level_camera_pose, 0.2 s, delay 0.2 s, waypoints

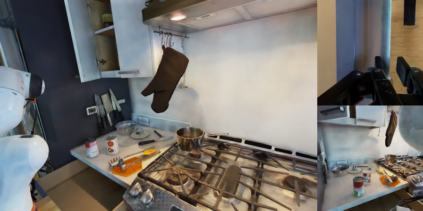R -729 639 670, 39 92 11, -57 33 -75, 24. Camera 563, -2 25 97, 100 8 0
R318660417539592511443533425024

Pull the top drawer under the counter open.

R315645417538592509443531424024
